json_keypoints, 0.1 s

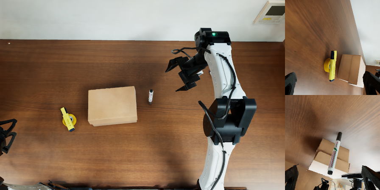R 429 -154 160, -5 53 -85, -86 -46 -24, 84. L 235 446 124, 79 -36 -49, 34 -41 85, 85. Camera 44 -31 835, 43 0 -90, 1 -100 1
{"right": {"points": [434.6, -218.1, 261.6, 473.5, -130.4, 172.6, 384.2, -178.2, 147.6]}, "left": {"points": [140.1, 489.0, 183.3, 253.2, 424.7, 168.3, 217.4, 467.8, 79.7]}}

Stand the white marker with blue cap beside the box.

{"right": {"points": [446.5, -244.5, 263.0, 487.6, -157.6, 174.1, 414.8, -223.5, 137.8]}, "left": {"points": [140.0, 488.8, 183.2, 253.2, 424.4, 168.6, 217.3, 467.7, 79.4]}}
